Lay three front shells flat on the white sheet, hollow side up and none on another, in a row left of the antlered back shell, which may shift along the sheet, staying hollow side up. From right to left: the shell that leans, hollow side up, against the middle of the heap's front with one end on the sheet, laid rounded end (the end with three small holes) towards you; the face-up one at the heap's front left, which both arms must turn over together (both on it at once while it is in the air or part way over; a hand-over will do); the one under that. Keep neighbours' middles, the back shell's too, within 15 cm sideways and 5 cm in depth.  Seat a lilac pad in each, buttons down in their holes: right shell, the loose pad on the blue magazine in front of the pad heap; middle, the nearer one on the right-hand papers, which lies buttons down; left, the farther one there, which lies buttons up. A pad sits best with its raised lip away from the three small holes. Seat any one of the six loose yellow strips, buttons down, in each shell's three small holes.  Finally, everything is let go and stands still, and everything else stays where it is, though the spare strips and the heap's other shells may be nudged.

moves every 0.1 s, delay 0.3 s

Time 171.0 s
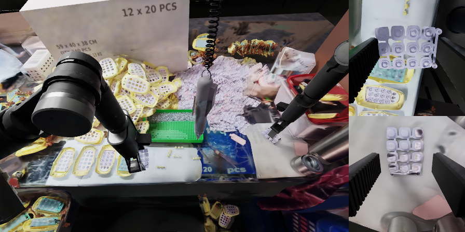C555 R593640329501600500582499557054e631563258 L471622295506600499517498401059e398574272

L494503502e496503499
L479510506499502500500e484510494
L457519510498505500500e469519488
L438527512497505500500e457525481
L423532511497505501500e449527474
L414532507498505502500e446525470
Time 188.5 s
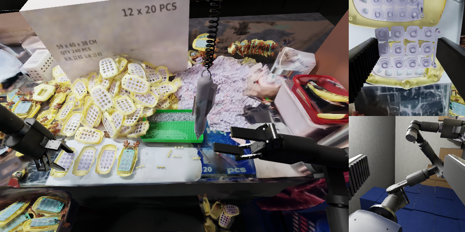C555 R521578290403475503475597505072e590619210 L391639300501600494497494400059e354592245

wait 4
L501509500500499499500e500503497
L502526501499500498500e501508492
L501529499e501508492
L501515497e501504496
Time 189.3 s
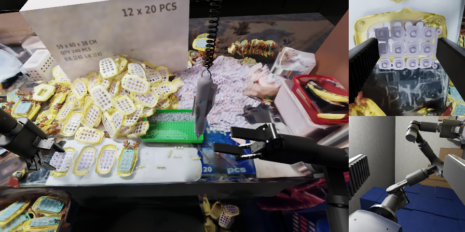C555 R521578290403475503475597505072e590619210 L391641301501600495497495400059e351592245

L500504498
hold
hold
hold
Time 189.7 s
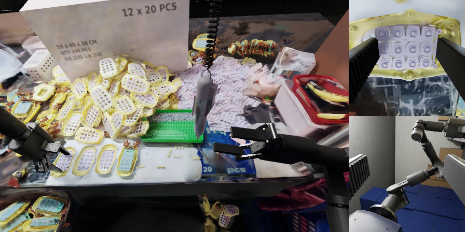C555 R521578290403475503475597505072e590619210 L391647301501600494497494400059e351593243

L500501499
L500502499499500499500
L499502499
L499502500500500499500
hold
L499501499
L500502500
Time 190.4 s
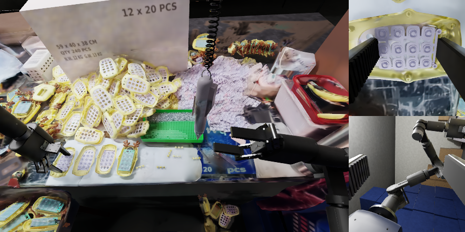C555 R521578290403475503475597505072e590619210 L391648301503600493497493400059e351593242

L500503500
L500503499
L500500500
L500500500
